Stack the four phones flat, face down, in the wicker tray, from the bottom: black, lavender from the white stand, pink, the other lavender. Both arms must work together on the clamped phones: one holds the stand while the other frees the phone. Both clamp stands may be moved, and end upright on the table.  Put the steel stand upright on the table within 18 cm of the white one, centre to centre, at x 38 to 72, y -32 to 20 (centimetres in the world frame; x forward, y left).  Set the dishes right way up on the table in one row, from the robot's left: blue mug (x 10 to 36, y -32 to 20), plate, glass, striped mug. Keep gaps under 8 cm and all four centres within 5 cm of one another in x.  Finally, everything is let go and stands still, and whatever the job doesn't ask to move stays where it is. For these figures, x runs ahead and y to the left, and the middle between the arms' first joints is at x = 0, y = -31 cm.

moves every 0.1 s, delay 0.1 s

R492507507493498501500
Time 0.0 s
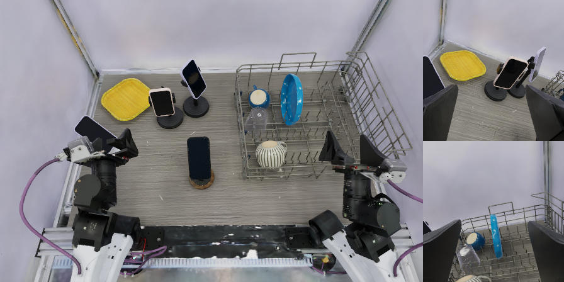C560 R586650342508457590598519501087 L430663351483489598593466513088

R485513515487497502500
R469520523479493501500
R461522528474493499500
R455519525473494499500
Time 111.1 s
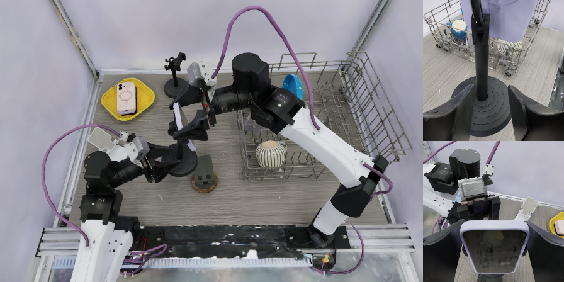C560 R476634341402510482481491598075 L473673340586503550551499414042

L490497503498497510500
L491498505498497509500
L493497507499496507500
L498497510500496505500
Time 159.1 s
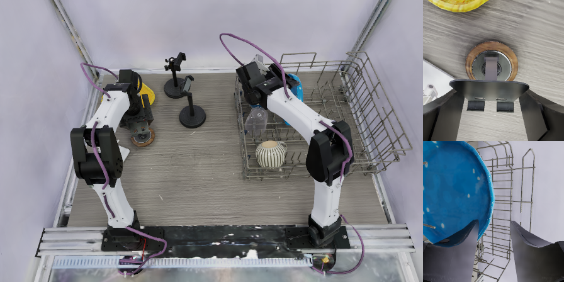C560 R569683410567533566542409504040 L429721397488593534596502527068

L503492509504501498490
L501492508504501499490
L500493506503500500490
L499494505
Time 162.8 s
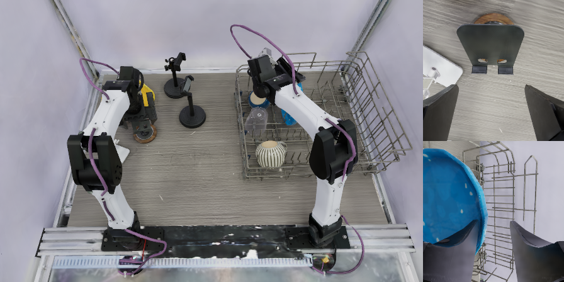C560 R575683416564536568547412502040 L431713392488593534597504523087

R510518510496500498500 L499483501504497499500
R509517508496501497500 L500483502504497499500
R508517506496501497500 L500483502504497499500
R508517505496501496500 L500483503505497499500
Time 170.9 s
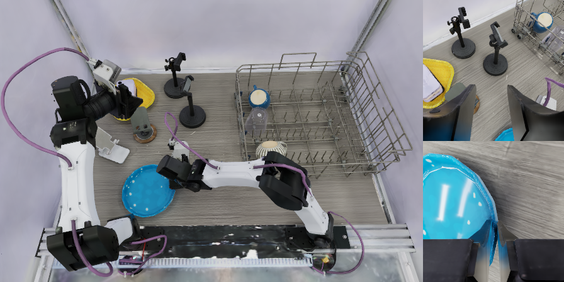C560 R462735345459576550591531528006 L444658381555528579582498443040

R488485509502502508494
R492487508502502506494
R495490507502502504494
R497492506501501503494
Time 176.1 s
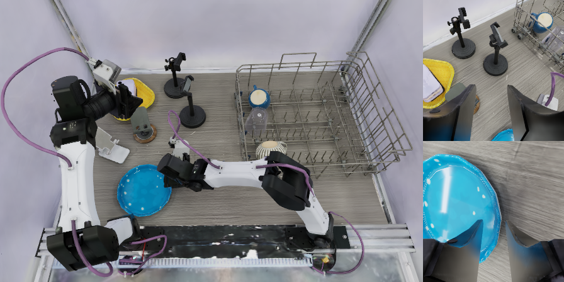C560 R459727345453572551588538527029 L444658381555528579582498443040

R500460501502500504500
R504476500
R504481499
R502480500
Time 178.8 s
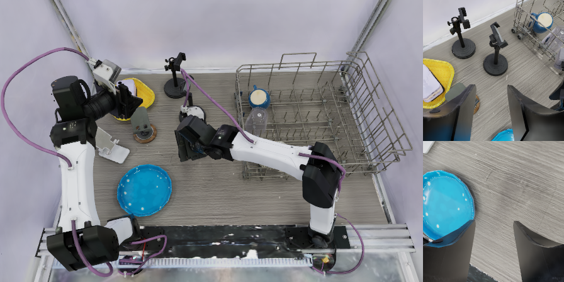C560 R480704360455575549587524543050 L444658381555528579582498443040

R566466521502481489515
R568470520502482489509
R569472518502482490516
R569472517503482491510
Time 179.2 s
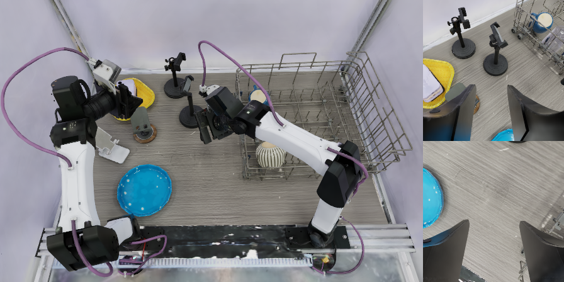C560 R501695371458578547584512553067 L444658381555528579582498443040

R569475516503481491518
R568479516503480492512
R566489518502480492508
R564497519501479492500
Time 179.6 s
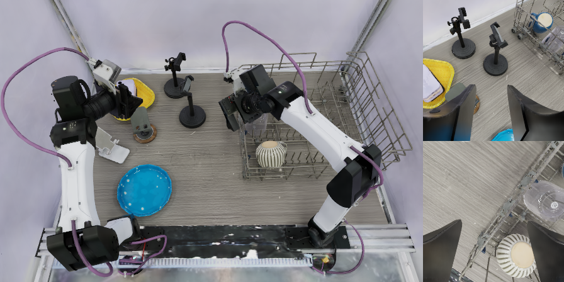C560 R524688381462580546578501562085 L444658381555528579582498443040

R557512522499480494500
R549524525497480495500
R530540524495484497500
R514552523493487498500
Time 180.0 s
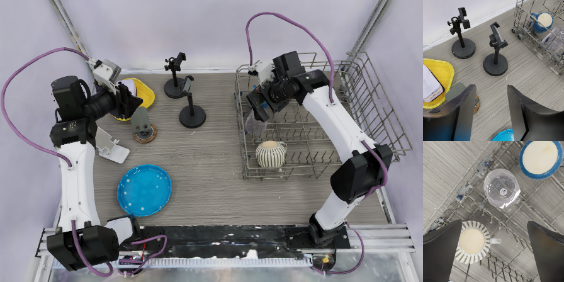C560 R547692392465584542570493571086 L444658381555528579582498443040

R498549513493490500500
R488542506494493503500
R488528501495496504500
R489516499497497505500
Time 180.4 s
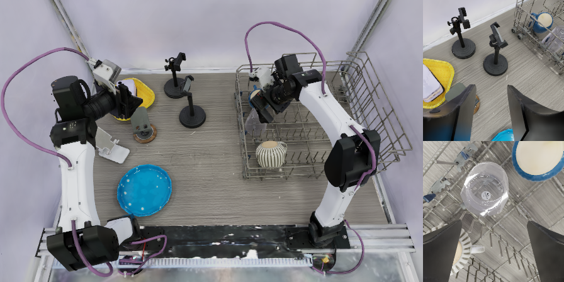C560 R549704396466587536566495575086 L444658381555528579582498443040

R490510498498497505500
R491508496497497505500
R491509495497497504500
R491509494496498504500
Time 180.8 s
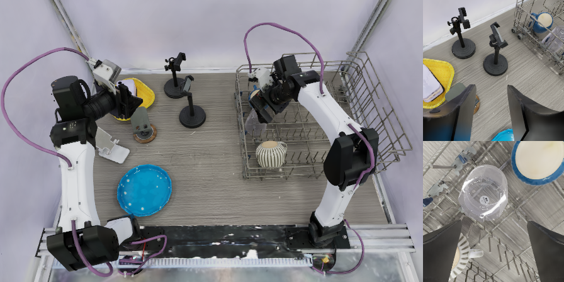C560 R548704397465586536565495575086 L444658381555528579582498443040

R493509495496498504500
R494507496497499503500
R496504498
R498502499
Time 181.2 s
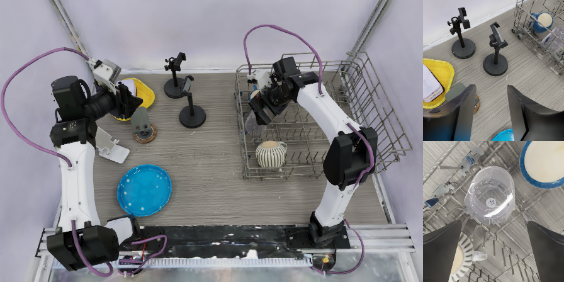C560 R547706396462586533564499577086 L444658381555528579582498443040

hold
hold
hold
R498502503502501499500
R496503506504501499500
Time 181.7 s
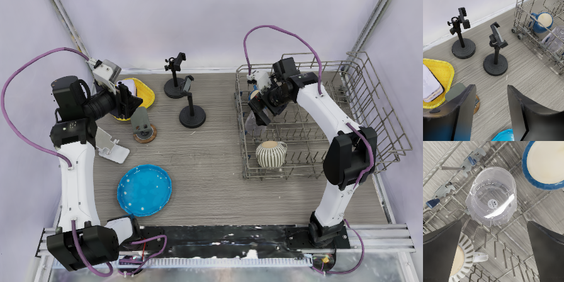C560 R546706396461586533564499577086 L444658381555528579582498443040

R493509508504501499500
R492512509504501499500
R492516510503502499500
R492519511502502498500
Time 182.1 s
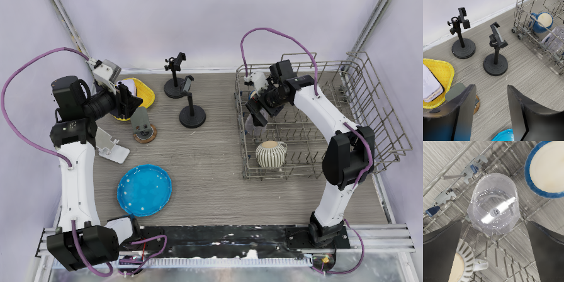C560 R544709397460585534563498578086 L444658381555528579582498443040

R493520511501502498500
R494518511501502498500
R497514508
R499510505501502498500
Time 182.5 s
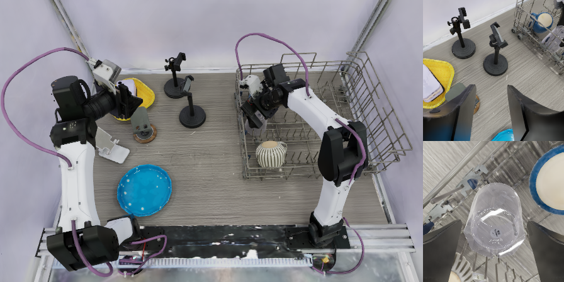C560 R541716399461586534563498578086 L444658381555528579582498443040

R501505503
R501502503
R502501502
R503501502
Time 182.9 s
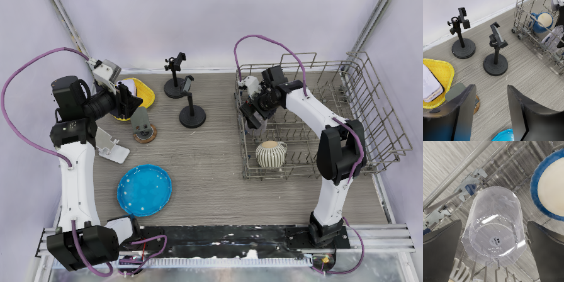C560 R540717400460585534563498578086 L444658381555528579582498443040

R503502501
R503502501
R502502501
hold
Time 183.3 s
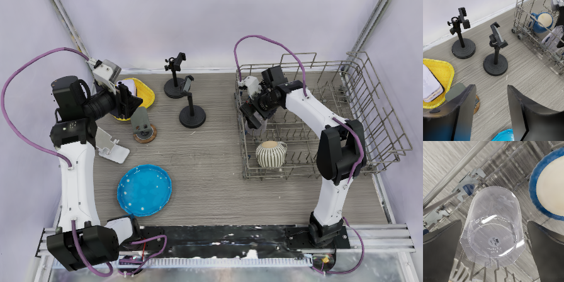C560 R541717400462586535563497577086 L444658381555528579582498443040

hold
hold
hold
hold
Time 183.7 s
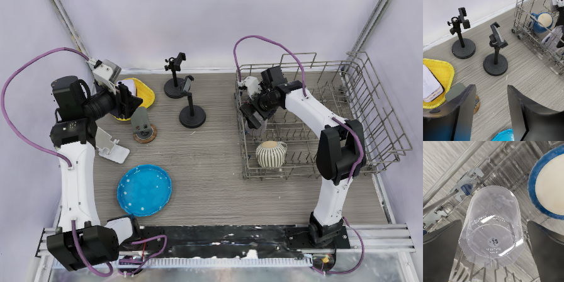C560 R541718400463586535564496577086 L444658381555528579582498443040

R500499500500500500460
R500499500500500500460
R500499500500500500460
R500499500500500500460
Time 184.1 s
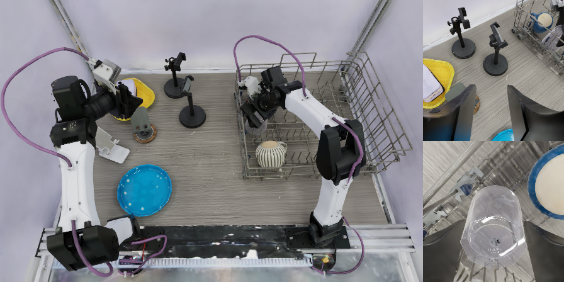C560 R541718400463586535564496577076 L444658381555528579582498443040

R500499500500500500460
R501493496498500500490
R503487492497500499490
R503475490496500499490
R503463490496500499490
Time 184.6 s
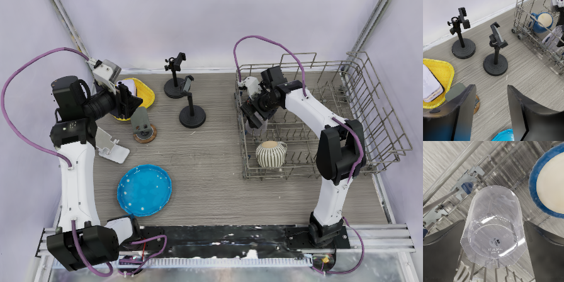C560 R541717399463587534564497577076 L444658381555528579582498443040

R503452493
R502447495499500501490
R503445496500502505490
R504446495501504509490
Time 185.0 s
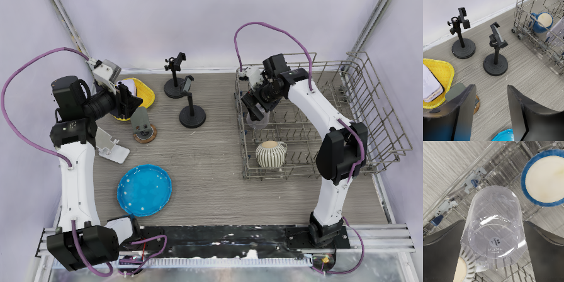C560 R541702400463586535564497577076 L444658381555528579582498443040

R509447493502508515490
R513444493505510521490
R517437490508513525490
R515430486511513528490
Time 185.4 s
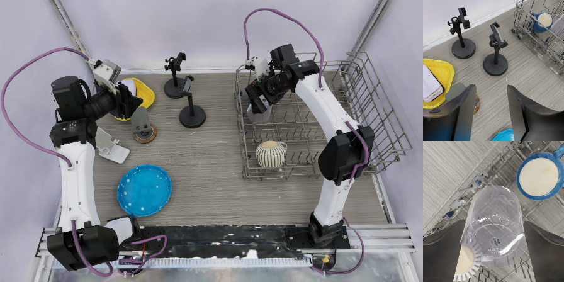C560 R542694399457582537570504572076 L444658381555528579582498443040

R507430484512512529490 L510502493492503494500
R500434484512510530490 L519503487485505489500
R493442484510509531490 L529499481477507483500
R489447484509508531490 L535498477472509479500
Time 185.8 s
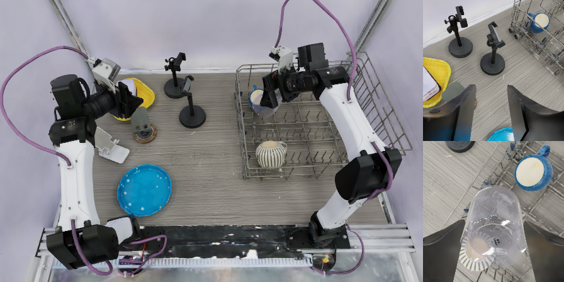C560 R546679394446568550577516562076 L445657380557529577582492443040

R484449483509507532490 L539495474469510477500
R480449483509506532490 L538494472467510476500
R474451482508505533490 L537492470466510477500
R470452482508504533490 L536490469466511477500
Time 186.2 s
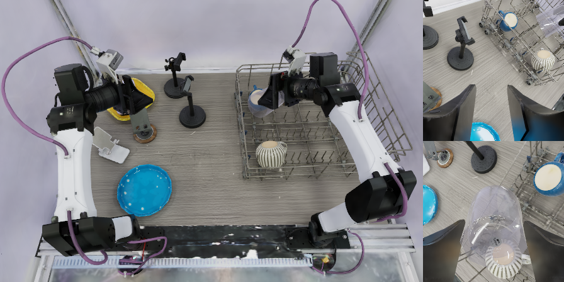C560 R542671387435549558576537553076 L456653376570534563572461442040

R466456481507502533490 L536489469466511478500
R461458478506500533490 L537488468466512478500
R460458478505499533490 L537487468465513479500
R461458477505499533490 L537485468465513479500
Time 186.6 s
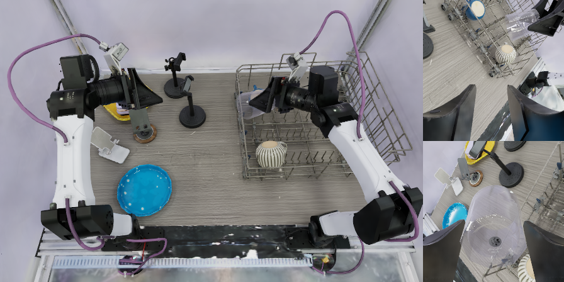C560 R534668382428534560567555550076 L464649371580535549559438448040

R464459477504499533490 L536484468465513481500
R467459477504499533490 L535483467464514481500
R472458478504500534490 L534481467465514483500
R475456478504500534490 L533480468465515484500
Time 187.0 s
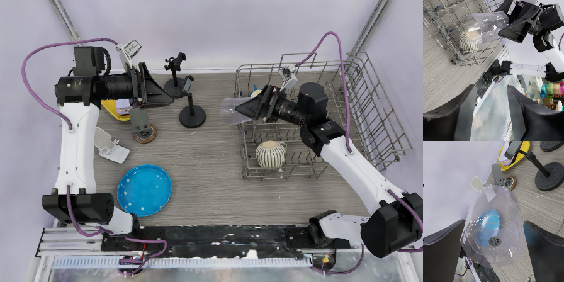C560 R520666373419515556546575547076 L475643364591532527540416464040

R481455476504501534490 L532482472468514486500
R485452476504501535490 L530483475471513487500
R492450475505501535490 L527488482478509491500
R496449475505501535490 L524491488485506493500
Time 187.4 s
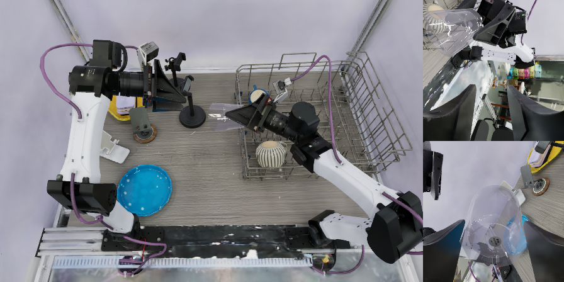C560 R513665366417500555528586543076 L483640359596527511529407480040

R502450476505501535490 L522495493491504495500
R506451475504501534490 L520499496494503496500
R508459478504501528490 L517501493496502497500
R509466480504501523490 L514501490497502498500
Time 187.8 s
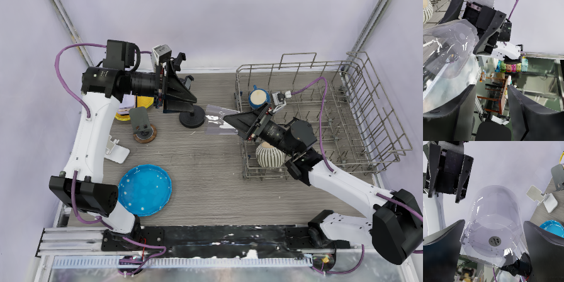C560 R509661360418482555506592539076 L490639359597525505525404487040

R509469486505501517490 L508500490
R510472492506502513490 L504499492
R510473495507503509490 L502501495
R509476496507503507490 L501502495
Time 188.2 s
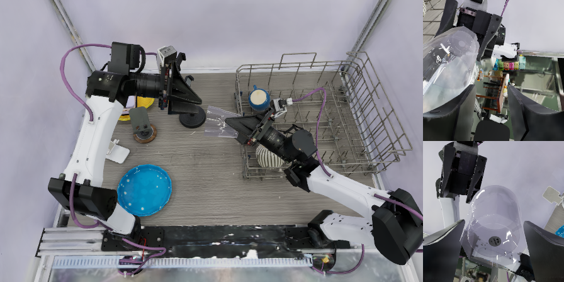C560 R510658357421473555494592538076 L492639357597523504523404487040

R508480496506502506490 L501503495
R507481496506502506490 L501502495
R507483495505501505490 L501501496
R505488497504501504490 L500500498
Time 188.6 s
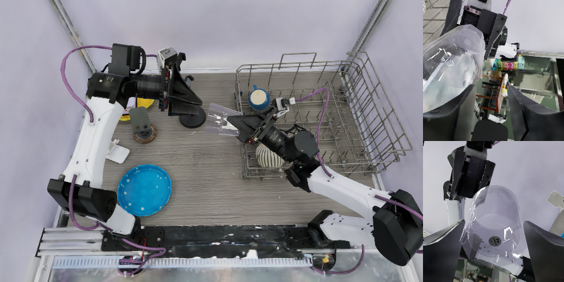C560 R511655356423469555492591541076 L493639356597523503524403489040

R503494498
hold
R499504502
R498505502
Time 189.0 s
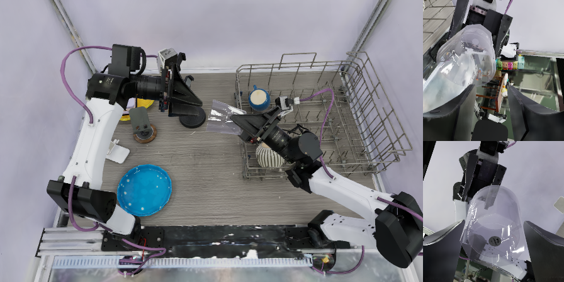C560 R512651355424464554489589544076 L493639356597523503524403489040

R499504502
R499504502
R499504502
R498504502
R499504502
R499504502
R499503501
R499502501
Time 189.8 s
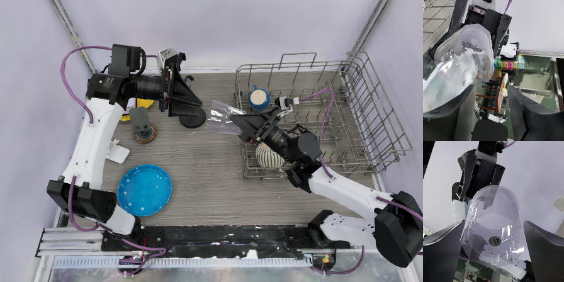C560 R512652355424464554489589544076 L493639356597523503524403489040

hold
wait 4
L505501502501502500500
L510501504502503501500
L516501506502503501500
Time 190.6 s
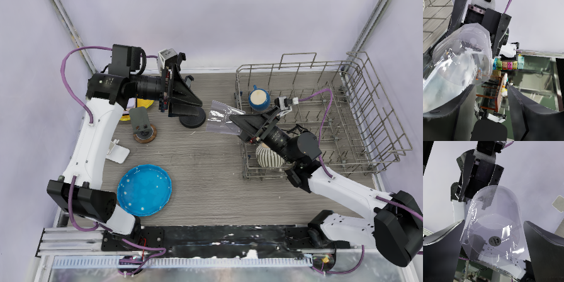C560 R511653356424465555490590543076 L493640356597524503524403490040

L520501506503504501500
L520501504503502500500
L519499505504500500500
L518499505504499499500
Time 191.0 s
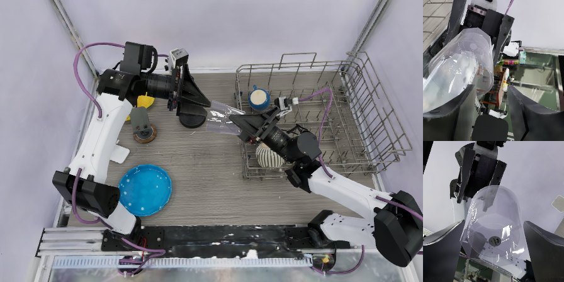C560 R511653356424465555490590543076 L498641356597525498524404488040

L517501504
L516504504
L515504502
L512502501501499499500
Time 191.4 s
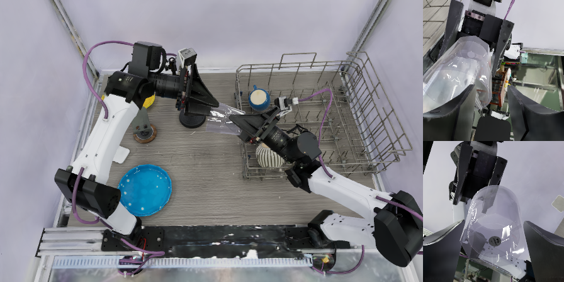C560 R511653356424465555490590543076 L504642357597525498525404487040

L509500499
L505498499
L502498499
L501498499
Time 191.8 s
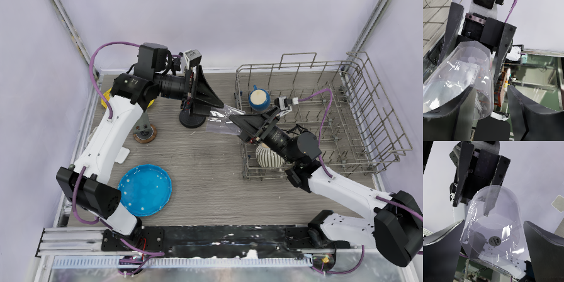C560 R511653356424465555490590543076 L506643357597525497525404487040

L501497498
L501497498
L500497498
L500497498
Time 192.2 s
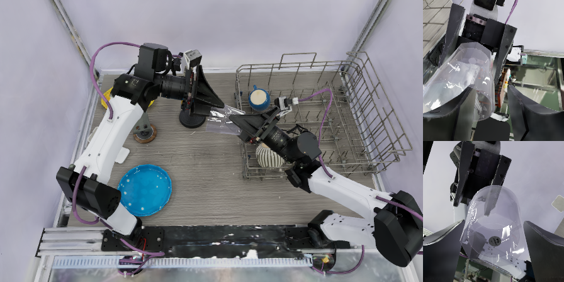C560 R511653356424465555490590543076 L506643357597525498525404487040

L500496498
L500497498
hold
hold
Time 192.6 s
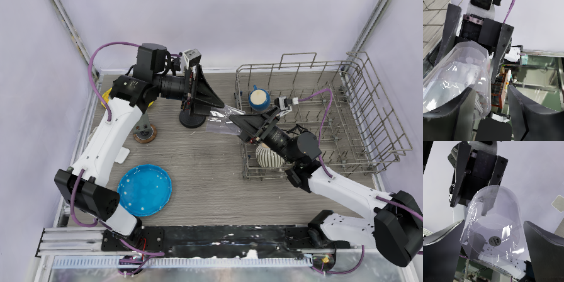C560 R511653356424465555490590543076 L506642357597524499524404485040

L500502501
hold
hold
L500501501499500501460
L500501501499500501460
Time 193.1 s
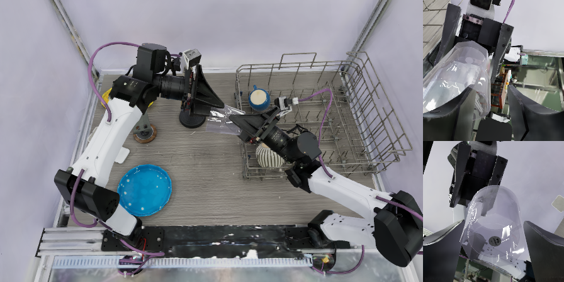C560 R511653356424465555490590543076 L506642357597524499524404485034

L500501501499500501473
R500502500 L500500501500501500493
R500502500 L500500501501501500493
R500502500 L500500501501501500493
R500502500499500499514 L500500501
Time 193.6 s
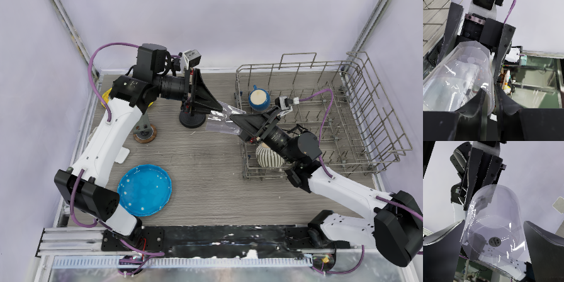C560 R512652356424464555489589544076 L506642357597525499524404487008

R500502500499500499511
R500502500499500499511
L500499501501500500495
R501497499 L500497499500500499495
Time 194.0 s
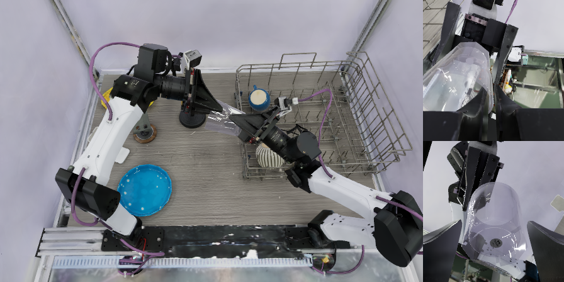C560 R511653356424466555491590542086 L506644357597525498525404486006

R501497499 L500496498500500499495
R501497499 L500497499
R510504490 L500497499
R519510482500498500500 L500497499
